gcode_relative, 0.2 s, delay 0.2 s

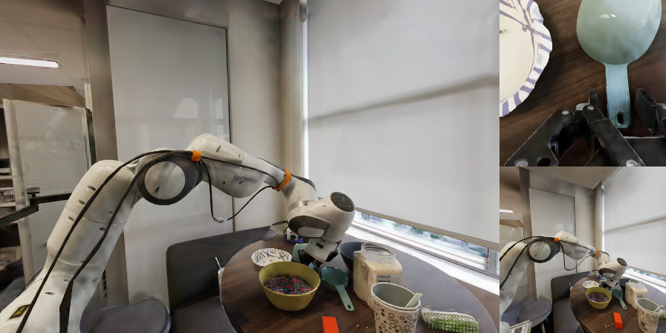R 706 58 17, 18 56 -81, 95 -30 0, 43. Camera 165 -553 434, 44 90 -7, 90 -44 -3

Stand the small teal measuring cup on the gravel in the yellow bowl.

G91 G1 X-2.7 Y-7.3 Z13.4 A-0.1 B0.1 C-0.1 S42.1
